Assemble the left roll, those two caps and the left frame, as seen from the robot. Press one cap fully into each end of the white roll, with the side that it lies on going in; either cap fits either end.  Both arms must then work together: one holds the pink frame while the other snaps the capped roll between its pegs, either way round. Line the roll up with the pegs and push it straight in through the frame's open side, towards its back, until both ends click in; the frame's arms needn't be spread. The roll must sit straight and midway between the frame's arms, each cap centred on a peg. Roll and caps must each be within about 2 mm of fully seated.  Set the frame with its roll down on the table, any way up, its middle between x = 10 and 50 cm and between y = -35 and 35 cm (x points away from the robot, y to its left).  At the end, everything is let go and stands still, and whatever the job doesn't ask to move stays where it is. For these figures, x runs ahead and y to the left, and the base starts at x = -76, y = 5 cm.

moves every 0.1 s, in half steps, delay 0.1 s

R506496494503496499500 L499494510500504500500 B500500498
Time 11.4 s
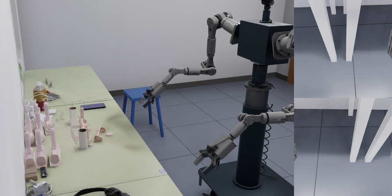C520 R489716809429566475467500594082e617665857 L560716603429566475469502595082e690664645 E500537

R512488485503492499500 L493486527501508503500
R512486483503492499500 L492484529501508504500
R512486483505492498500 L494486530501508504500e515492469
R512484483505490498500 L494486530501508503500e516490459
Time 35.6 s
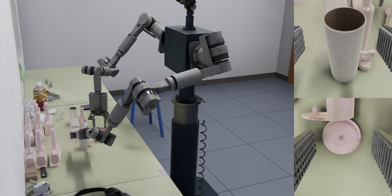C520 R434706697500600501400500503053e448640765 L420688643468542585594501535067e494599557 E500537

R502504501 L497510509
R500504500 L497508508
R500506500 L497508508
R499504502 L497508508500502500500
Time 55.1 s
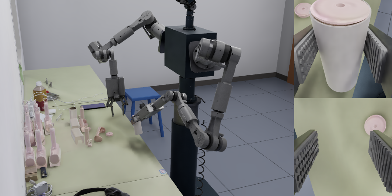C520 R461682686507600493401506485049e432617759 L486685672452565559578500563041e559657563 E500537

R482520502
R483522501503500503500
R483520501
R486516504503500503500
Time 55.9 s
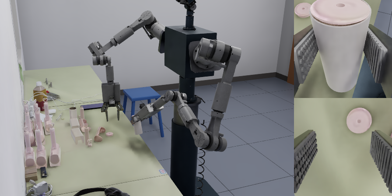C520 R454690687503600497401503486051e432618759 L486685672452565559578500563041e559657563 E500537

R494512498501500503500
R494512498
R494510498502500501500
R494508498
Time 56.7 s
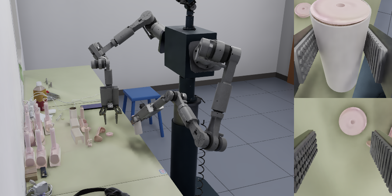C520 R452694686502600500401502486051e433619757 L486685672452565559578500563041e559657563 E500537

R496508499
R496508499
R496508499
R496508499
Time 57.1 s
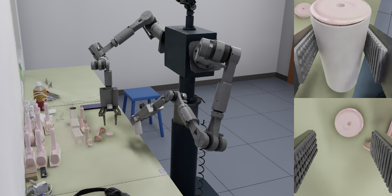C520 R451695686500600500401500486051e434619756 L486685672452565559578500563041e559657563 E500537

R494508498502500501500
R496506499
hold
hold
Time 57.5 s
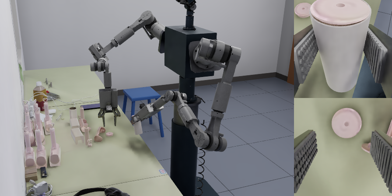C520 R450697686500600501401501486051e434619756 L486685672452565559578500563041e558657562 E500537

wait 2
R498508495 L500500500481524523490
R495516490 L500500500466546543490
R497514490 L499502497471540536490
R498514493 L499504497464546543490
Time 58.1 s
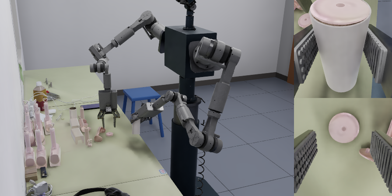C520 R449698684500600501401500486051e435620755 L486684672452564559586524544041e552653558 E500537

R499516496 L500502500456558555490e453474478
R501510498 L501500498472536533490e484490492
R500510500 L500500500472536533490
R500514500 L500500500459554552490e495496496
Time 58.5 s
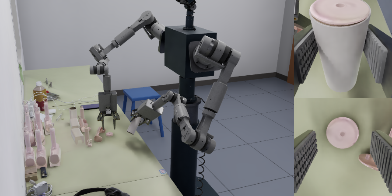C520 R449701683500600501401500486051e436621754 L486685672452565559582558503041e545649554 E500537

R502510501 L499498502476534534490
R500508500 L500500500478530528490
R500510500 L500502500465544541490
R499510502 L500502500471538536490
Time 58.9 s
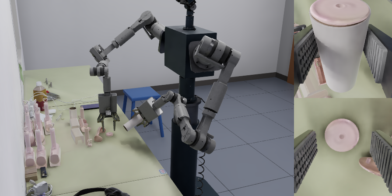C520 R449703683500600501401500486051e436621755 L485684672452564559555575463041e545649554 E500537

R500508500 L500500500474536533490
R500508500 L500500500471538535490
R502510501 L500500500471538535490
R502508501 L500500500481526525490
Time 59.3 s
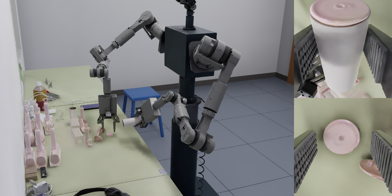C520 R449705683500600501401500486051e437622755 L486685672452565559518573434041e544649554 E500537

R500508500 L500500500481526525490
R500508500 L500502500472536533490
R502508501 L500500500471536535490
R500508500 L500500500481526523490
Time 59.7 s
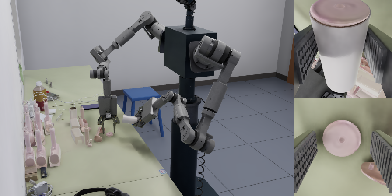C520 R449706683500600501401500486051e437623755 L486685672451565559484560421041e544649554 E500537

R500508500 L502502501482526523490e497498497
R500508500 L498500499471536535490
R500508500 L500500500471538535490
R500506500 L500500500481526523490
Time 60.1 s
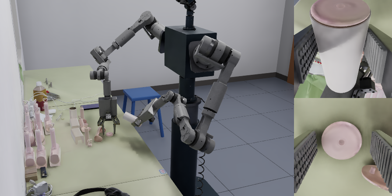C520 R449708683500600501401500486051e437624755 L486685672452565559452537420041e544649554 E500537

R500504500 L500500500471538535490
L500500500456558555490
L500500500476534532490
L500502500496506507490
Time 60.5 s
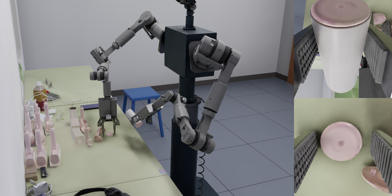C520 R449709683500600501401500486051e438624755 L485684672452564559423501436041e544649554 E500537

hold
hold
hold
hold
R500500500500500500491
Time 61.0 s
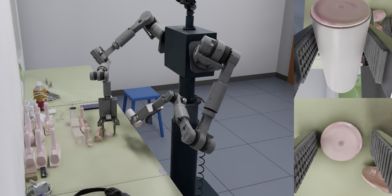C520 R449709683500600501401500486051e438624755 L485684672451564559422499437041e545649554 E500537

R500500500500500500491
R502502501500500500482
R500502500500500500482
R500500500500500500482
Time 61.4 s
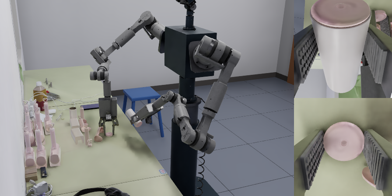C520 R449709683500600501401500486038e438624755 L485684672451564559422499437041e545649554 E500537

R500500500500500500491
R500500500500500500491
R500488500500500500491 L500500500502500501490
R500476500 L500500500504500501490
